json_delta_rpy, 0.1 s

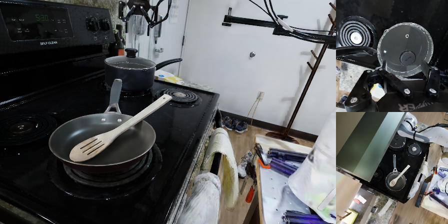R 671 -200 222, -1 0 -100, 96 29 0, 78. Camera 300 523 300, 25 -86 -44, -94 -33 12

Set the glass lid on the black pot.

{}
